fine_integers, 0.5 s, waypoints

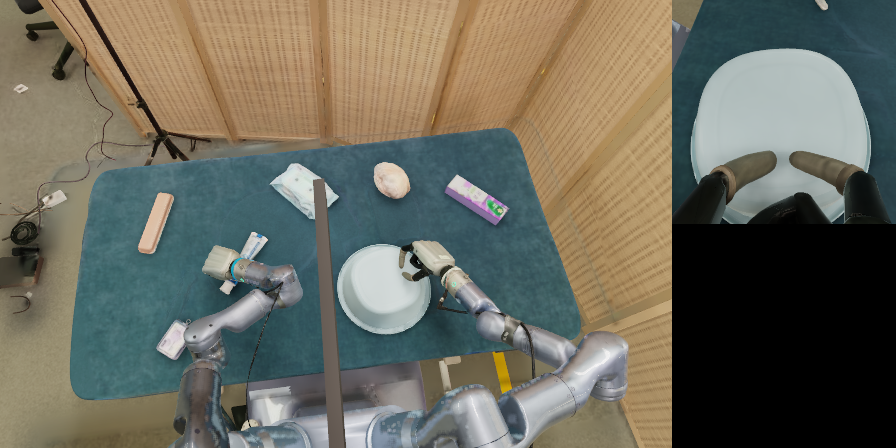R 388 -203 115, -10 61 -78, 98 17 1, 10, tips 7 102 109, -4 113 141, -13 81 90, -30 76 87, -48 78 84. L 475 245 60, 35 -24 -90, 51 86 -2, 69, tips 8 78 132, 23 137 143, 29 76 97, 41 77 77, 57 76 69. Camera 19 -9 1231, 42 -3 -91, -9 -100 -1
38837,-20349,11479,-16504,-19749,-5841,1029,653,10163,10911,-441,11322,14120,-1334,8079,9019,-3005,7592,8659,-4815,7755,8400,47501,24507,6034,7143,26217,-1927,6887,763,7826,13221,2274,13726,14305,2901,7603,9686,4056,7672,7666,5671,7557,6899

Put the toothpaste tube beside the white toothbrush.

38874,-26606,11294,-17113,-18941,-6332,0,710,10327,10428,-404,10790,13857,-1334,8079,9019,-3005,7592,8659,-4815,7755,8400,47589,24212,5778,7039,26267,-2013,6731,763,7825,13222,2274,13726,14305,2901,7603,9686,4055,7672,7666,5671,7558,6899
